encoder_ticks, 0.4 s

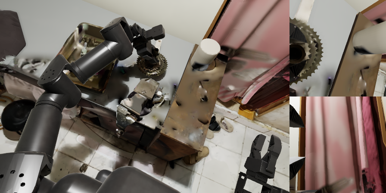R joints 30 -25 -19 -131 -126 -3 5, 450 -389 220, 98 -2 22, 22 8 -97, 56. L joints -74 28 -59 -61 15 42 -57, 678 141 108, 33 -51 -80, -90 -42 -10, 33. Camera 133 39 826, 40 9 -91, 39 -92 9
2391,1763,1827,561,617,2016,2100,56,1207,2361,1373,1355,2222,2523,1395,33

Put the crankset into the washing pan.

2391,1763,1827,561,617,2016,2100,58,1206,2364,1379,1347,2225,2523,1397,0
